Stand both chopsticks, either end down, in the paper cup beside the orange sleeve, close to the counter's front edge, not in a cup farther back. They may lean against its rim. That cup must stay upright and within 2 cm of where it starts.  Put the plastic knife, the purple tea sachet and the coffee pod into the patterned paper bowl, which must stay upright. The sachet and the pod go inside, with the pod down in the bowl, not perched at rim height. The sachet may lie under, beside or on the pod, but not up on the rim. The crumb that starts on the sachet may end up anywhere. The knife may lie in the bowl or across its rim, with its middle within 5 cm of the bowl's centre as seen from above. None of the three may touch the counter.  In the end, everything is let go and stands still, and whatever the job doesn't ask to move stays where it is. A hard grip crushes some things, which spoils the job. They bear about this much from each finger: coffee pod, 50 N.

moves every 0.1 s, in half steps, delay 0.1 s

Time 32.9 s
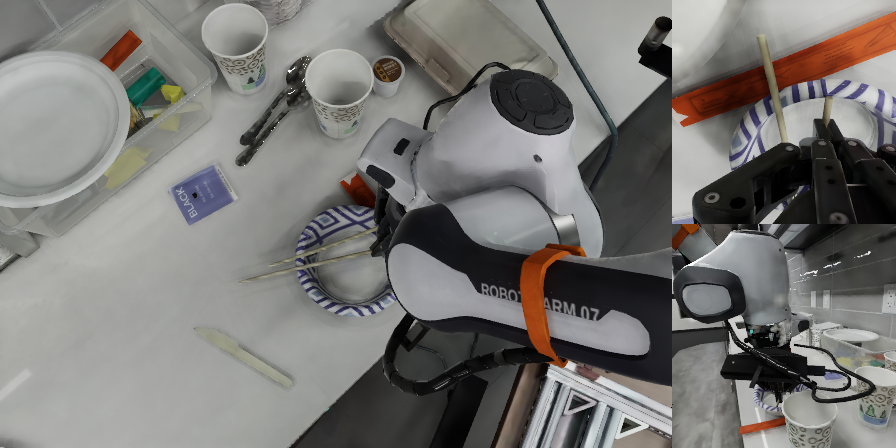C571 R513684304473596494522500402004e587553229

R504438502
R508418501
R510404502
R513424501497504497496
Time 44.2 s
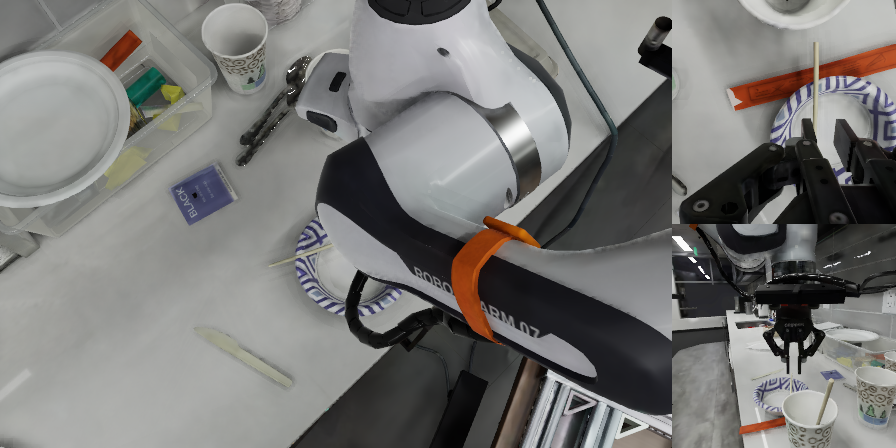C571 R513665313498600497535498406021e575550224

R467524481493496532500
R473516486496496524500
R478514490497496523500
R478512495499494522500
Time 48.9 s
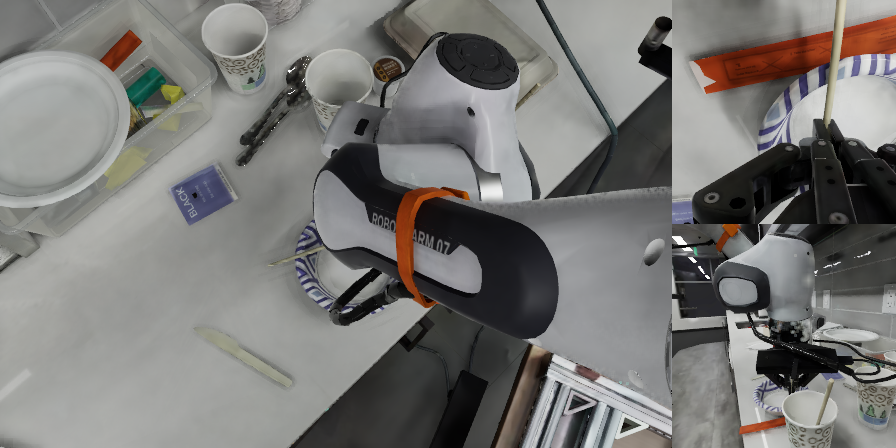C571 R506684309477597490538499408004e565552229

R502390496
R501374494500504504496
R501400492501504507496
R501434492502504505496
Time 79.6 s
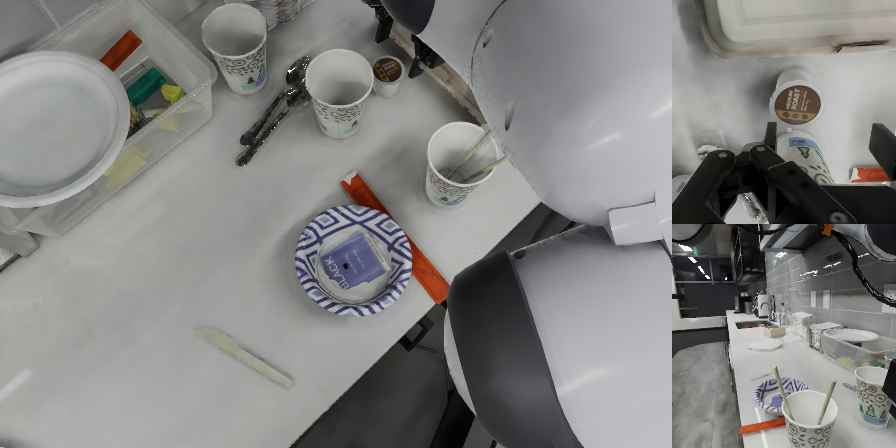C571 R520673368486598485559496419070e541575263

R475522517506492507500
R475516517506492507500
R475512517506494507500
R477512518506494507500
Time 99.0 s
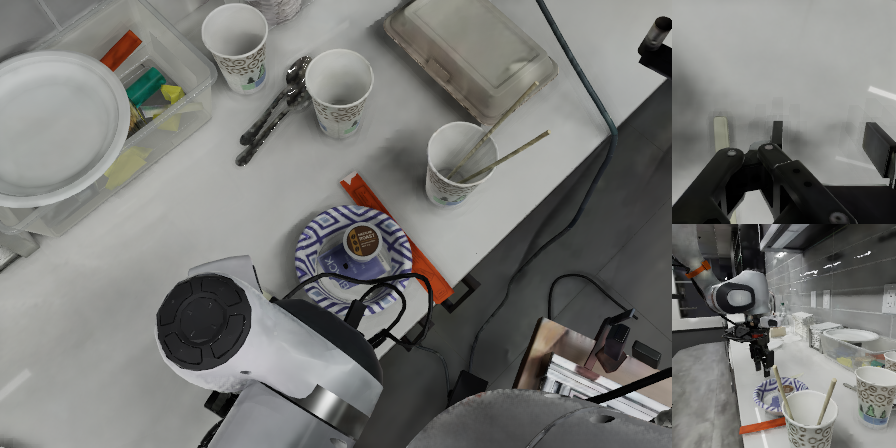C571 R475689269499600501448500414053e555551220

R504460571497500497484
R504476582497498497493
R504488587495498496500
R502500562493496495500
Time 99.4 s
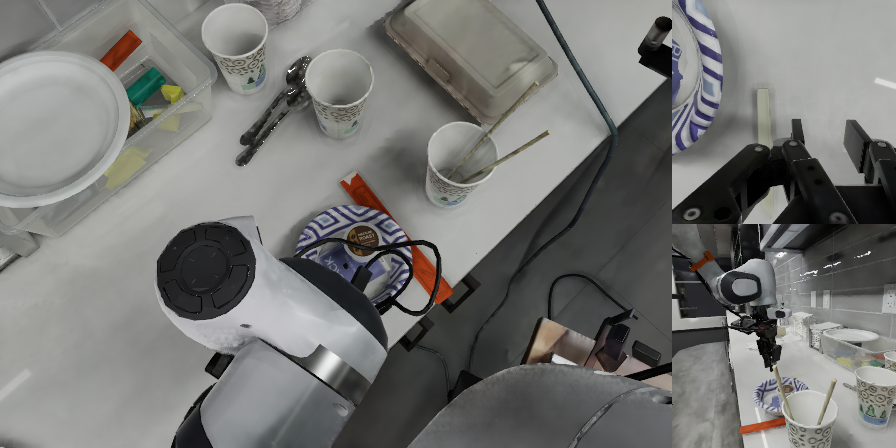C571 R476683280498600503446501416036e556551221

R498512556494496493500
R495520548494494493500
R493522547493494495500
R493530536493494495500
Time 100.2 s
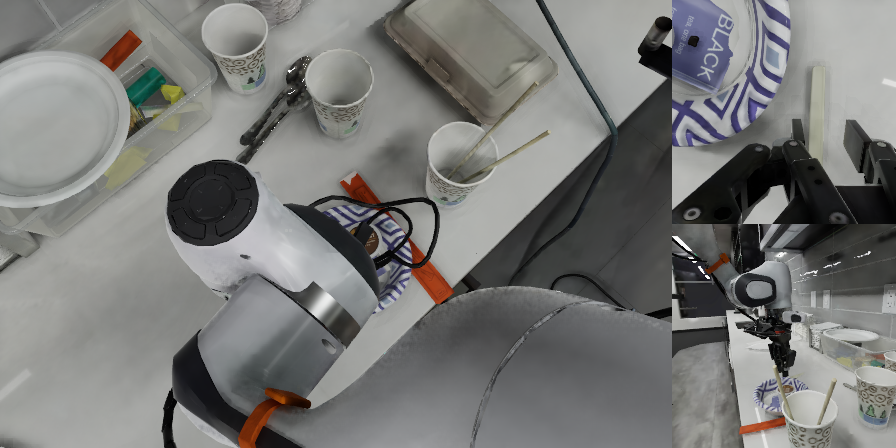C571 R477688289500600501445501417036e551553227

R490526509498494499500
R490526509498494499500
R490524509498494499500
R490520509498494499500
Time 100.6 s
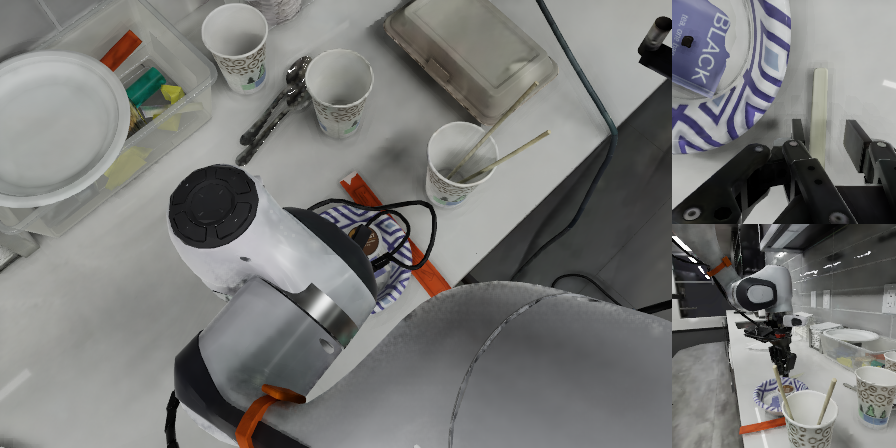C571 R477690289500600501445501417036e549554228

R492514509498494499500
R490510509497494501500
R490508509497494501500
R492508509497494501500
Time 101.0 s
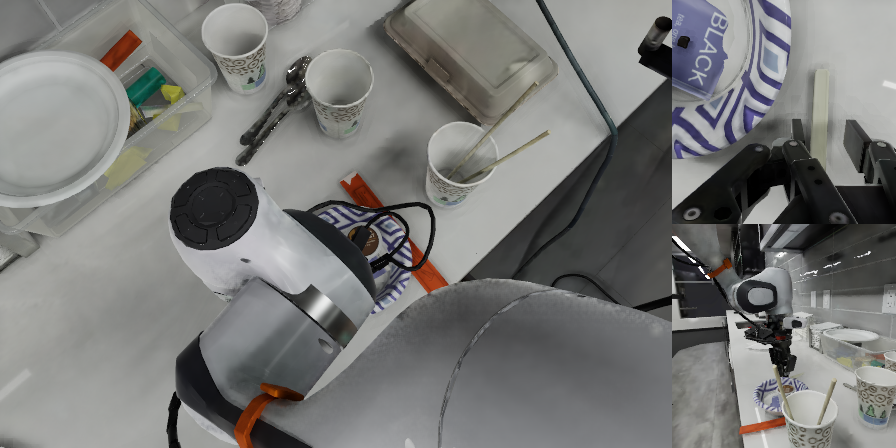C571 R477691289500600501446501416036e549554229

R492508508
R493508506
R495504502
R496502498
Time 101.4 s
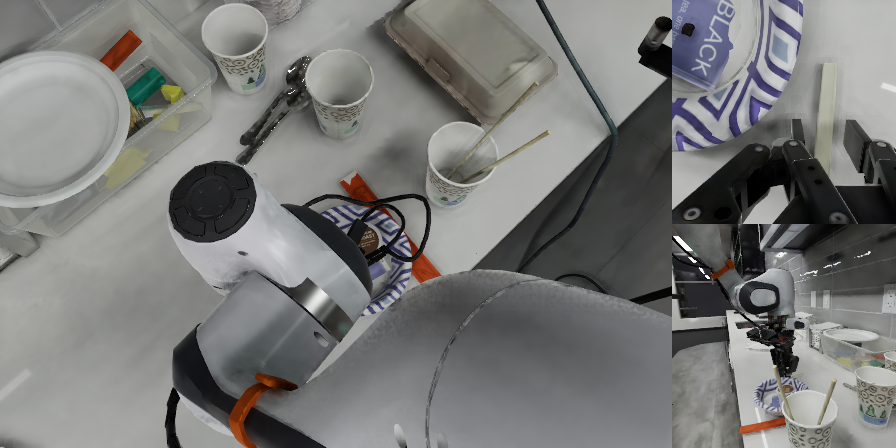C571 R476692291500600500447500415036e547555230

R497498497
R500498496
R500498496
R500498496
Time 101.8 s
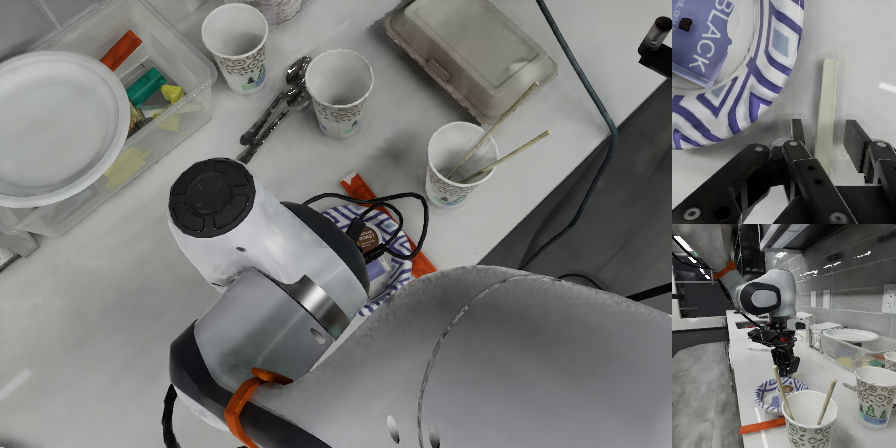C571 R475693291500600500447500415036e547555230

R502498496
R502498496
R503498497
R503498497
R503498497
R503498497
R503500497
hold
R503502497
R503502497501500498464
R503502499500500500464
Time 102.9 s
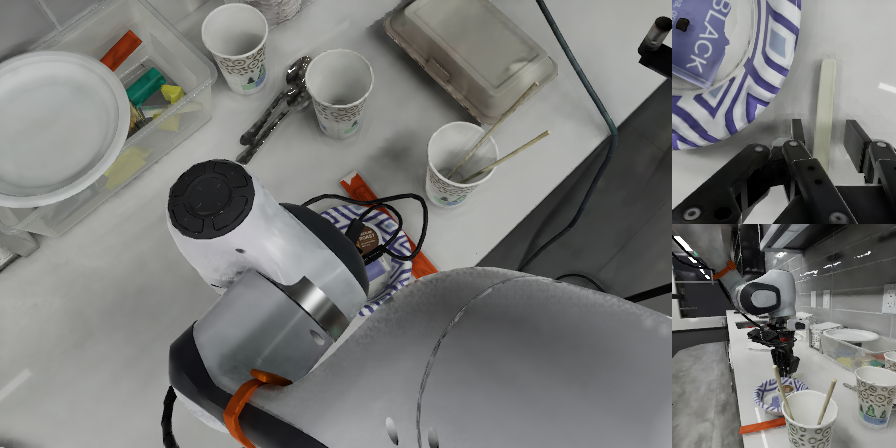C571 R476693290500600500447500415033e547555230

R501500498500500500467
R502500501500500500477
R502500501500500500486
R500500500500500500489
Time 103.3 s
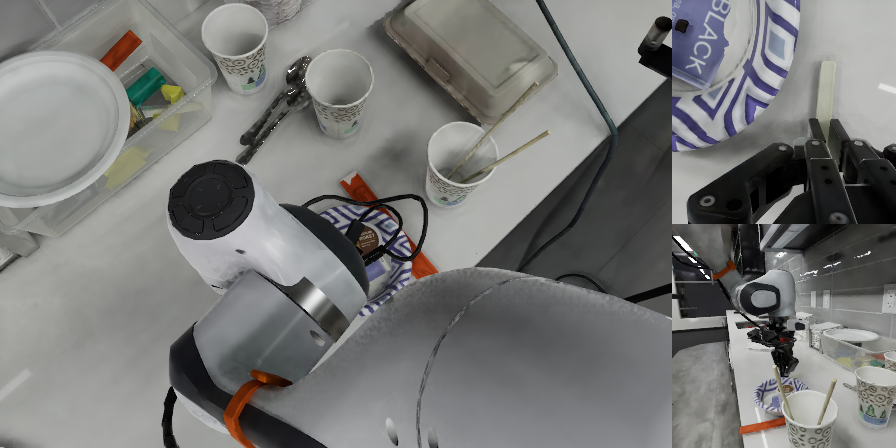C571 R476693290500600500447500415011e547555230

R500500500500500500489
R500500500500500500489
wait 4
R500490500
R500480500
R500450500
R503422499
R503400497
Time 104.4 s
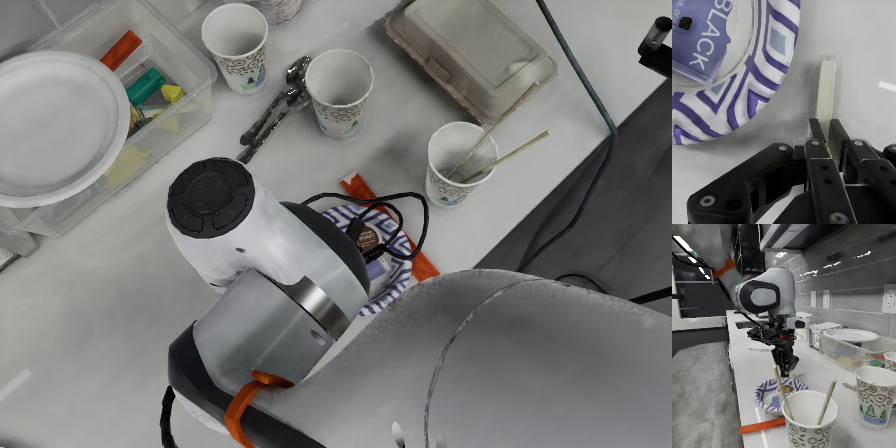C571 R475689290499600500447500415011e549554228

R503386499
R503412499
R503446499
R503478499
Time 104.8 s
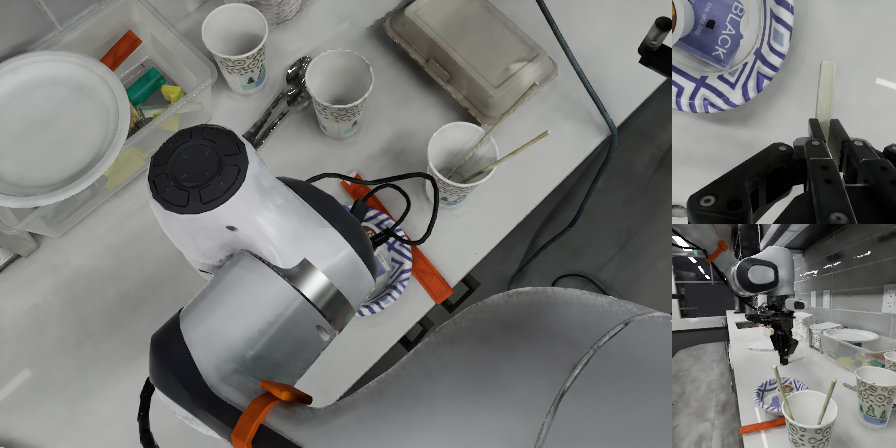C571 R475675290498600501447500415011e555552223

hold
hold
hold
R497500503
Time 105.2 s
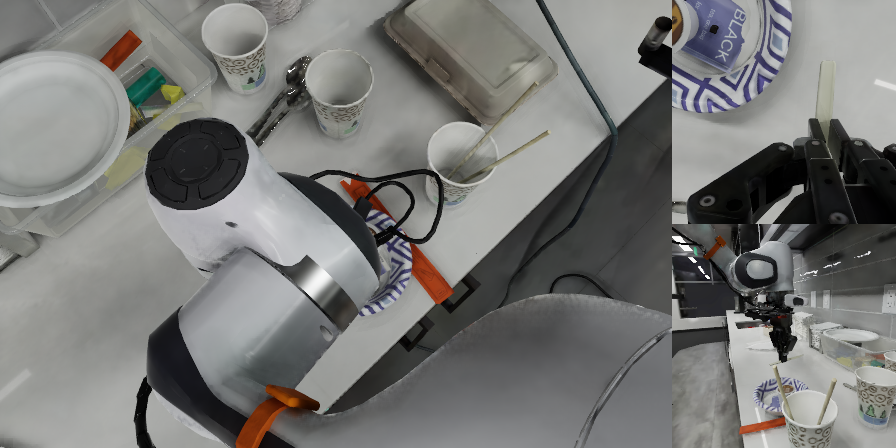C571 R476675290499600500447499415011e556551222

R496500505
R496502505
R496502505
R498502504
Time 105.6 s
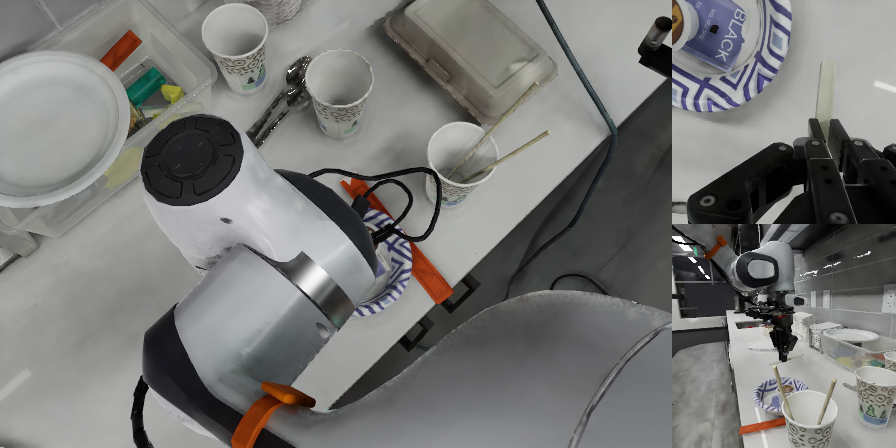C571 R476675290500600499447499415011e556551223

hold
hold
hold
hold
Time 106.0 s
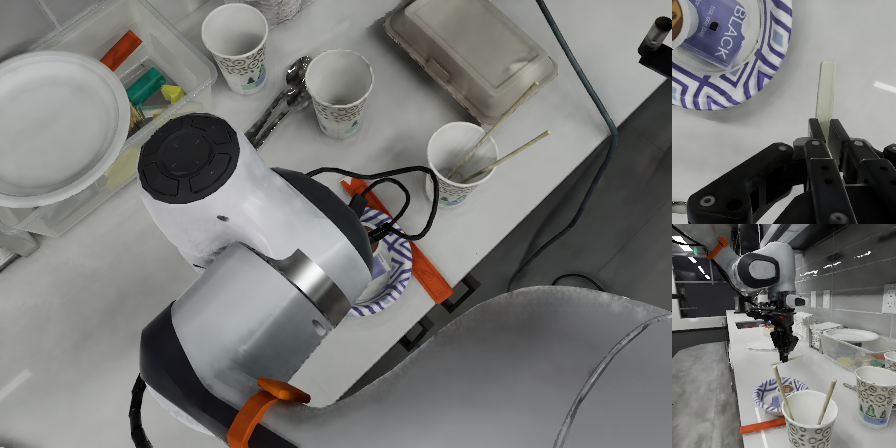C571 R476675290500600499448500415011e556551223

R517498501
R532498501
R560498502
R584498502
R601496498
R609492495
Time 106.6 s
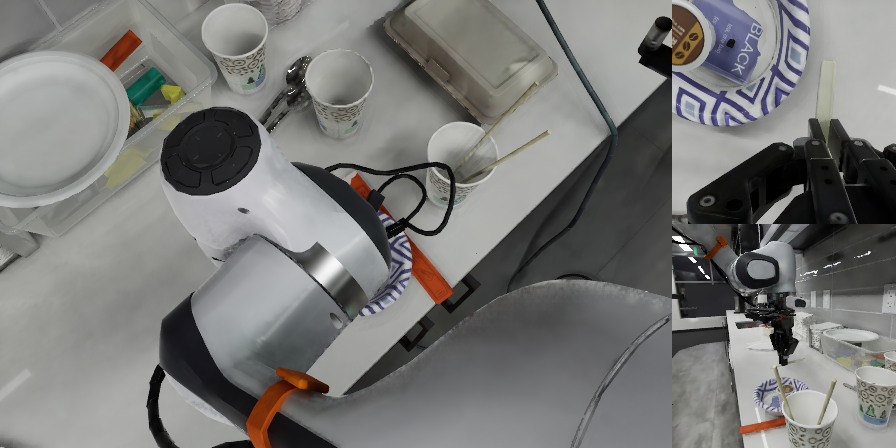C571 R483676292502600499446500416011e558551222

R610490493
R602490492503498503490
R578490490505496504490
R564502488504496506490
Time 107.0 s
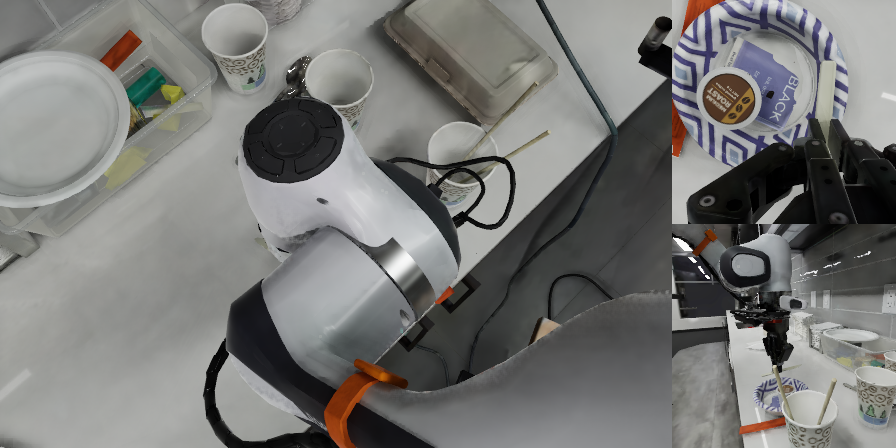C571 R497675293503600498446500416011e565550218

R550510489504496506490
R544518493504496506490
R538518497504496506490
R529514499504496506490
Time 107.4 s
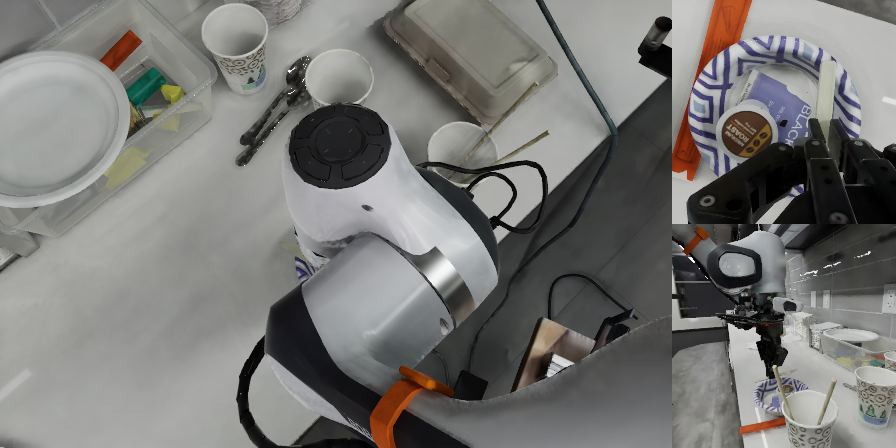C571 R503677292503600498446500416011e568549216

R520514500504496506490
R512514498506496507490
R507516499507496505490
R507520499505498504490
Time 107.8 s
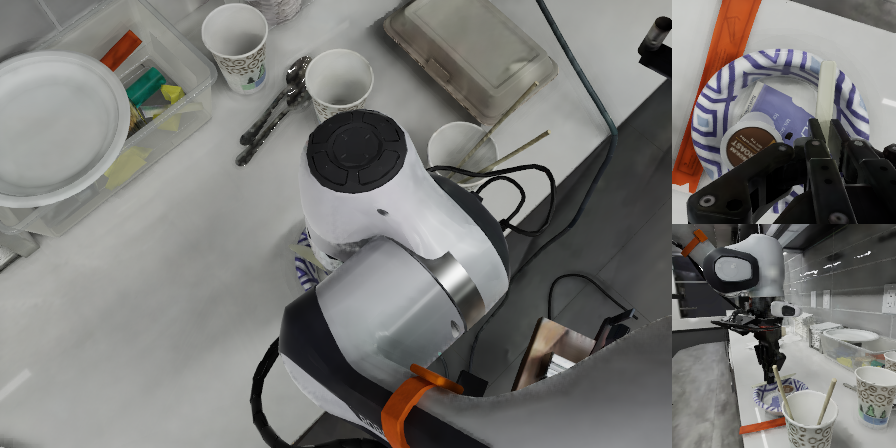C571 R505679292502600498446500416011e568549216

R506522501505498504490
R506520502505498504490
R505516504505498504490
R503512503505498504490
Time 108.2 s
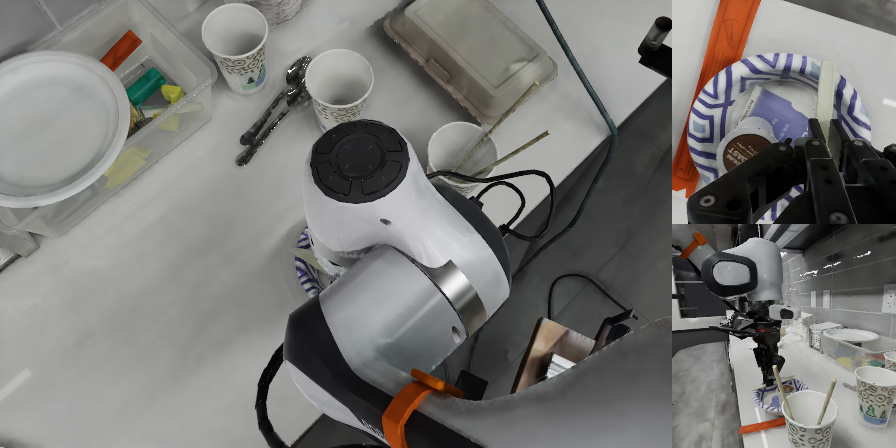C571 R505681291502600498446500416011e568549217

R502508505505498504490
R503508503505498504490
R506506502
R504504502
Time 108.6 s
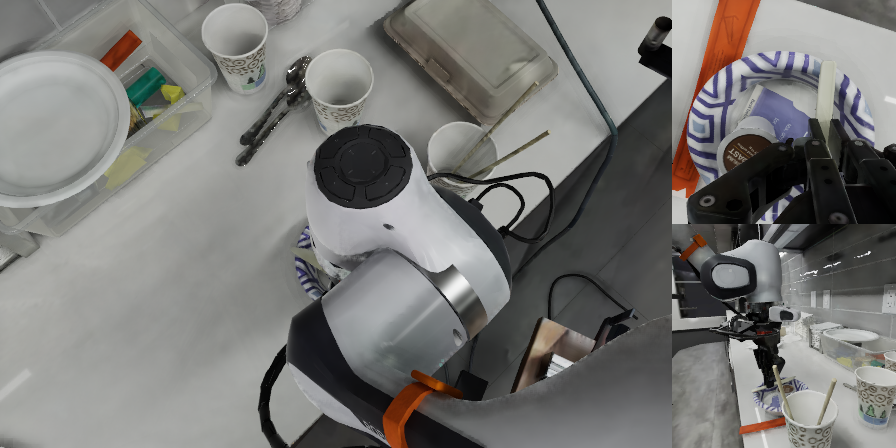C571 R506682292501600500447500415011e568549217

hold
hold
hold
hold
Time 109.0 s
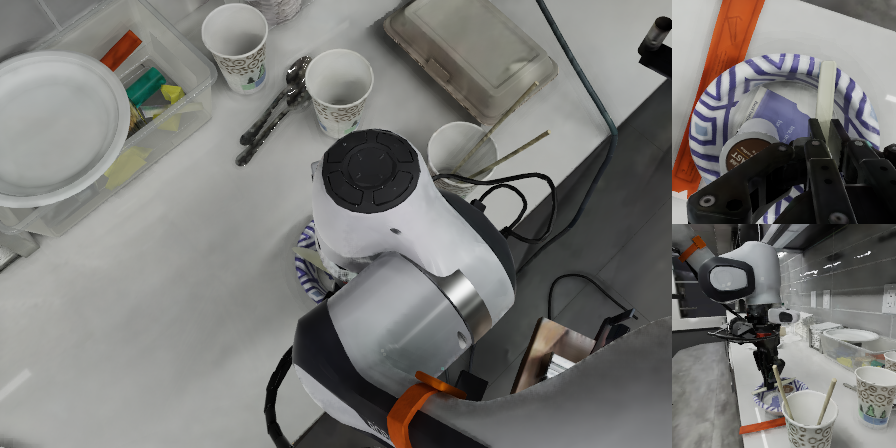C571 R506683292501600500447501415011e568549217

hold
hold
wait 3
R501498498499500502514
R501498498499500502510
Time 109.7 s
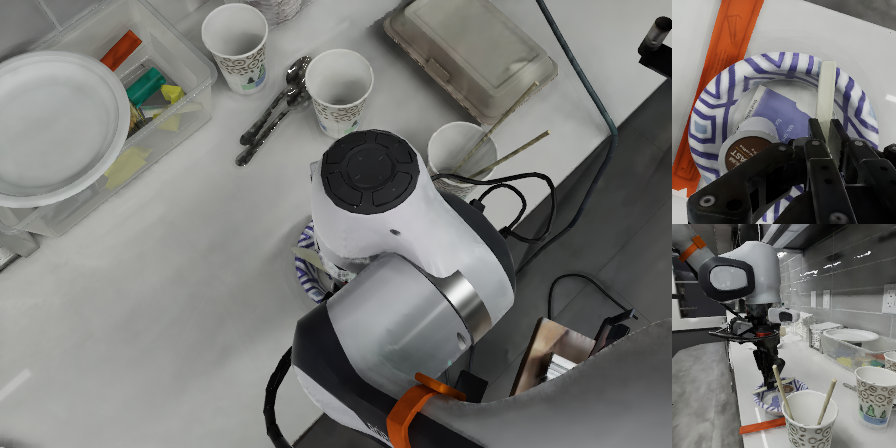C571 R506682292501600500447501415011e568549217

R501500498499500502510
hold
hold
hold
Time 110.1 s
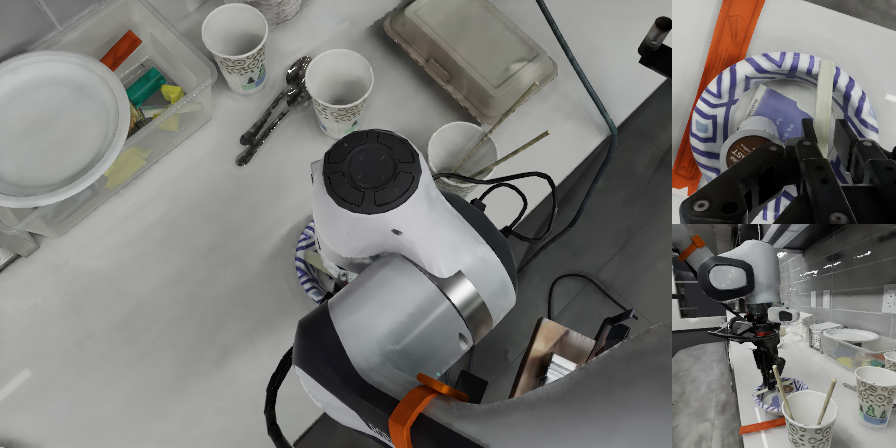C571 R506682292500600501448501415021e568549216

hold
hold
hold
hold
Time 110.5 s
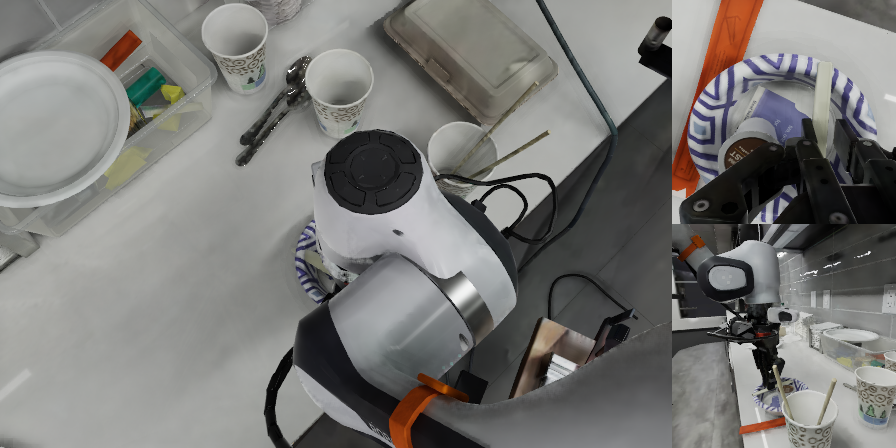C571 R506682292500600500447500415021e569549216

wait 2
R500484500
R500470500
R502444496498500499540
R507422494499500497540
R516408487497500497540
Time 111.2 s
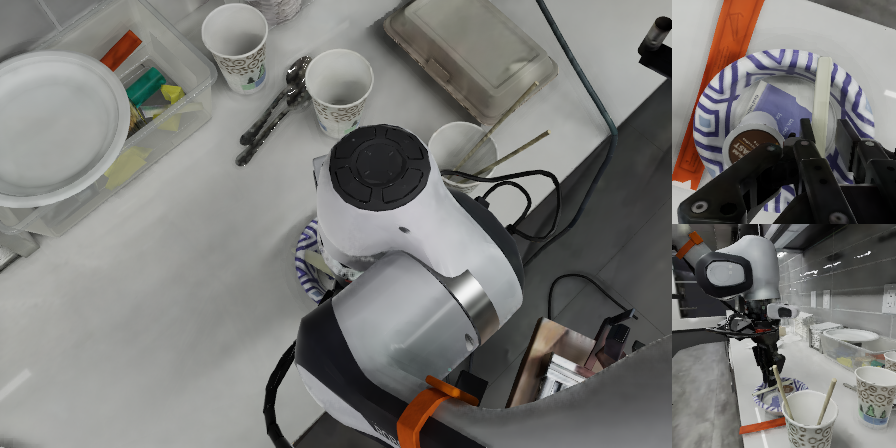C571 R506678292499600501447500415033e572549213

R524402484497500497540
R536404478498500495540
R543406477500500496539
R544420480500500496530
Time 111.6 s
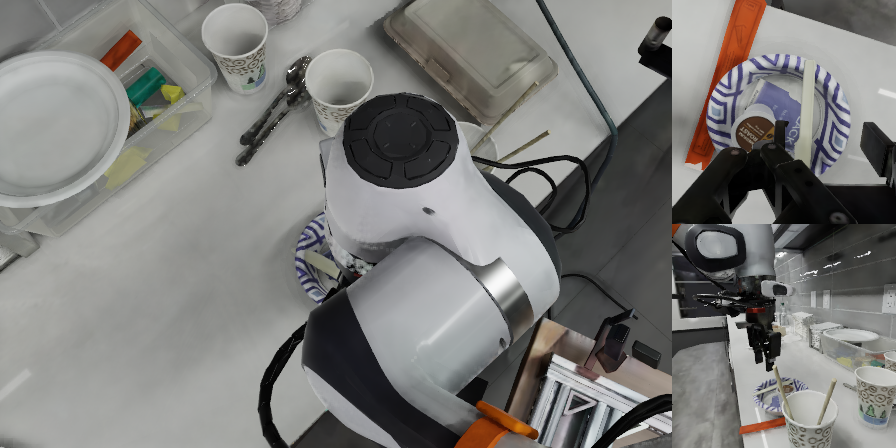C571 R508664289498600500447499415068e579550205

R542432483501500494521
R533456490501500494512
R526478496501500492500
R520492500500500491500
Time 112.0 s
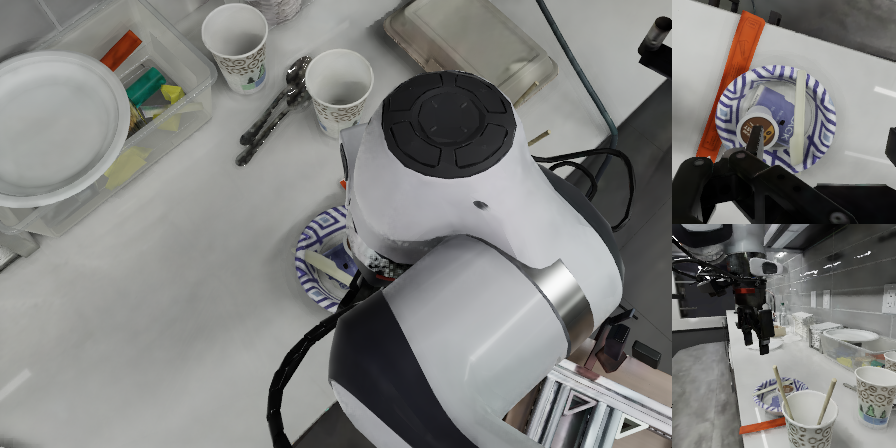C571 R511656287496600500447498415089e586552199

R519500502500500491500
R516502503500500491500
R515500505500500491500
R514500504499500493500
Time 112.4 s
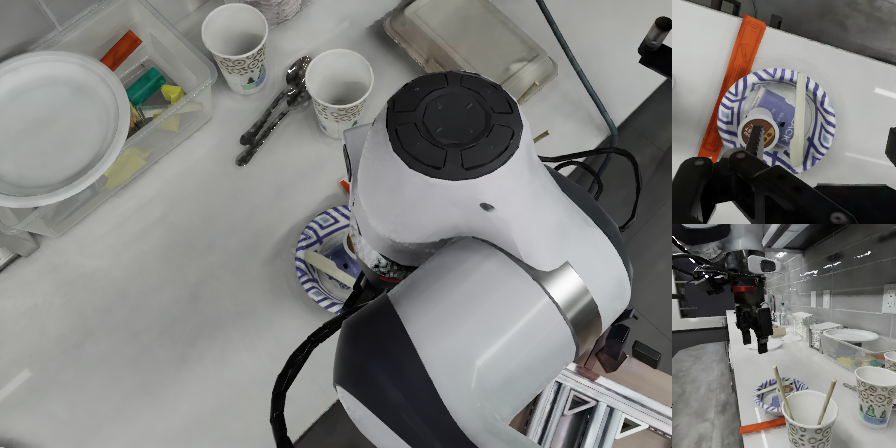C571 R512656287498600500447499415089e586552199

R507498505
R502496505
R498496506
R496498505
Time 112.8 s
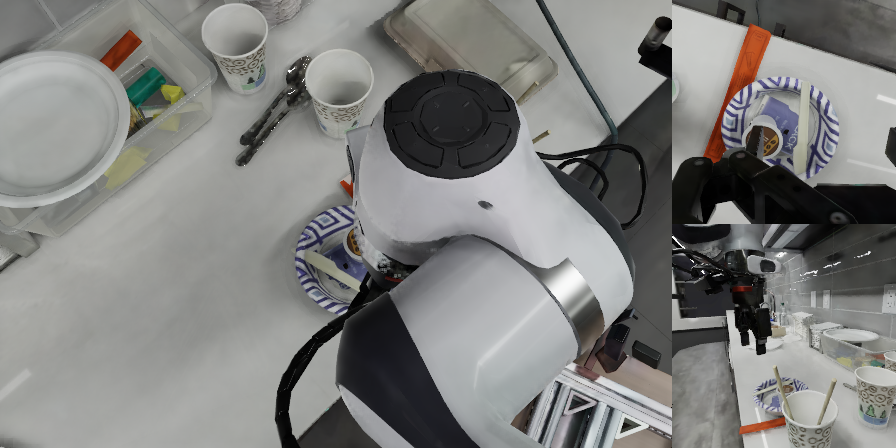C571 R514656287500600500448500415089e586552199

R497500503
R497502503
hold
hold
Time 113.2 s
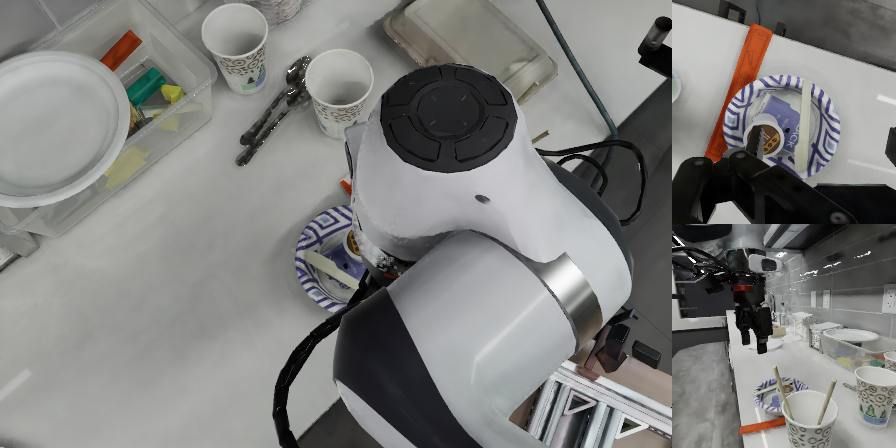C571 R513656287500600500448500415089e586552199

hold
hold
hold
hold
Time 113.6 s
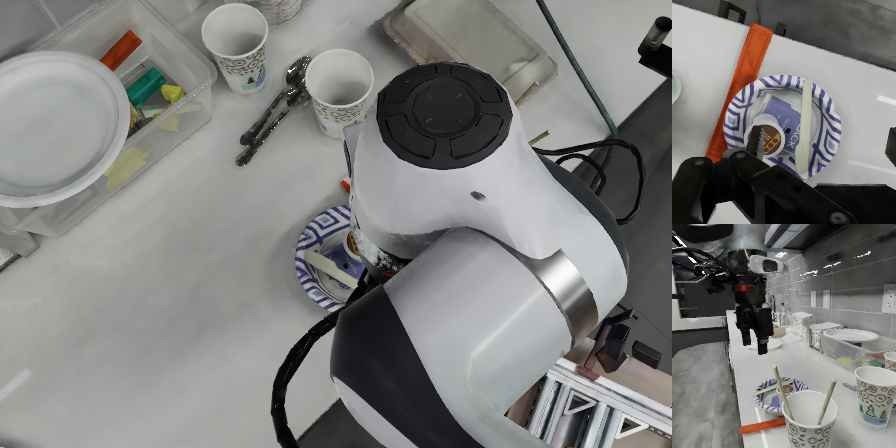C571 R513656288500600499447500415089e585551199

hold
hold
hold
hold
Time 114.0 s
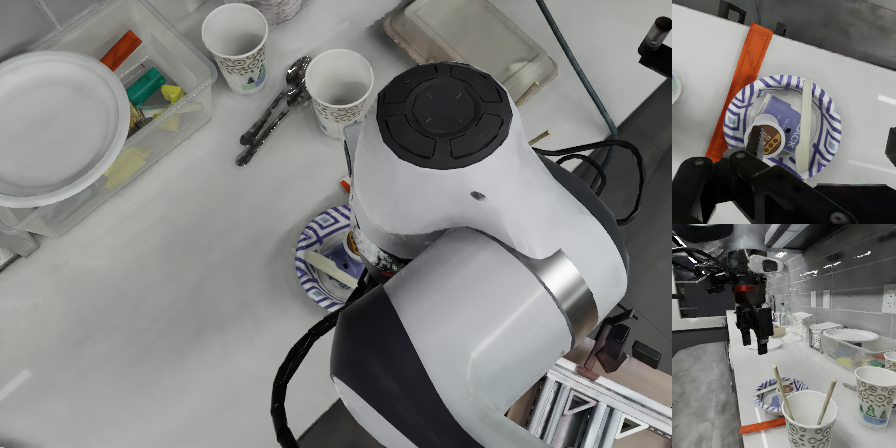C571 R513656288500600499447500415089e585551199

hold
hold
hold
hold
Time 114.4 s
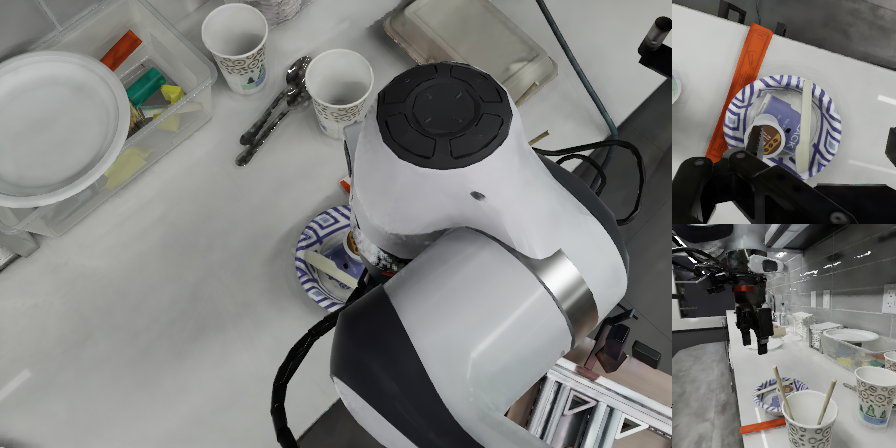C571 R513656288500600499447500415089e585551199

hold
hold
hold
hold
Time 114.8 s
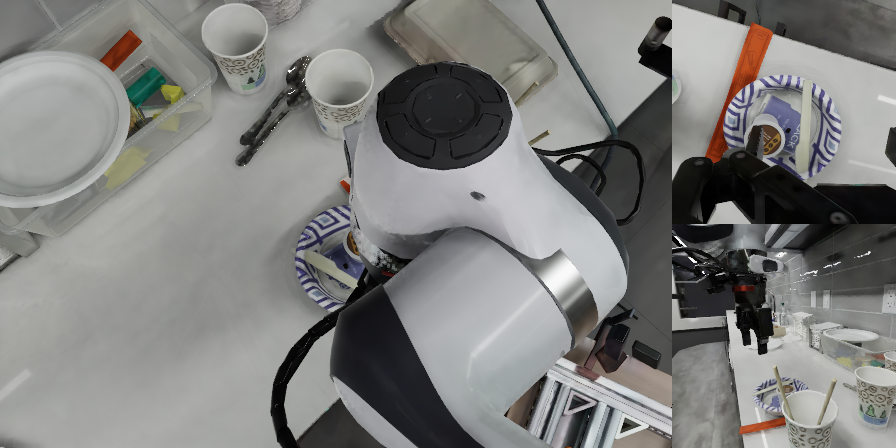C571 R513656288500600499447500415089e585551199

done
